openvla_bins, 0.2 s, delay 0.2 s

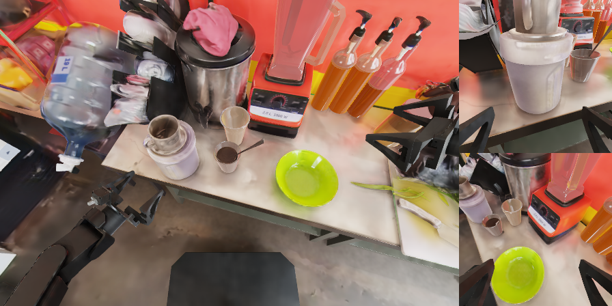R 297 -54 383, -56 -32 76, 76 -56 33, 99. L -224 83 540, 52 -66 54, 85 46 -25, 99. Base. Camera 594, 1 -50 -86

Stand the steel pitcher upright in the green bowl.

81 123 128 123 126 92 253 128 128 128 128 128 128 253 128 128 128
